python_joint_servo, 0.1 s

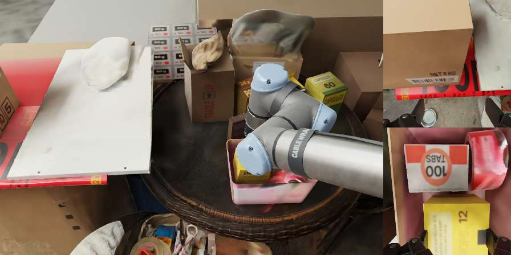R joints -47 -117 -93 -59 89 131, 560 -148 109, 3 0 -100, -100 -3 -3, 76. L joints -44 -52 -110 -85 71 41, 371 546 452, 49 4 -87, 2 -100 -3, 88. Camera -4 7 848, 69 2 -73, 1 -100 -2
right.servo_j([-0.824, -2.039, -1.622, -1.030, 1.556, 2.288])
right.gripper.move(0.076)
left.servo_j([-0.769, -0.915, -1.917, -1.484, 1.241, 0.722])
left.gripper.move(0.088)

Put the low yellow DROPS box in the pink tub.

right.servo_j([-0.824, -2.082, -1.652, -0.961, 1.556, 2.290])
right.gripper.move(0.035)
